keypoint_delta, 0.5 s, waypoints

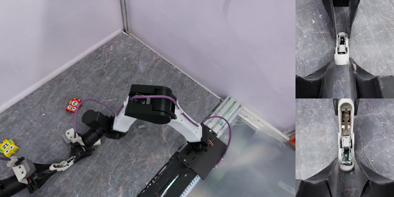R -292 782 171, -74 24 -63, -65 -1 76, 27. L -349 740 122, 71 38 60, 64 1 -76, 22. Camera 805, 1 87 50, 100 -1 0

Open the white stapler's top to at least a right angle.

R501500499488500513509501491 L488510489497499506502500498
